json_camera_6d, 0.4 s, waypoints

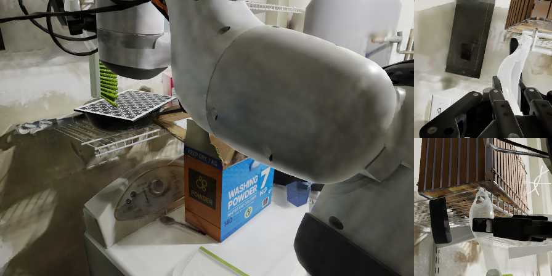R -289 -266 623, -83 -33 45, 56 -47 68, 20. Camera 585, 0 -94 -34
{"arm": {"position": [-0.289, -0.266, 0.623], "rotation": [0.017, -0.818, -0.575, 0.560, -0.469, 0.684], "gripper": 0.020}}

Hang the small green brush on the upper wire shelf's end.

{"arm": {"position": [-0.289, -0.267, 0.627], "rotation": [0.018, -0.820, -0.573, 0.558, -0.467, 0.686], "gripper": 0.000}}
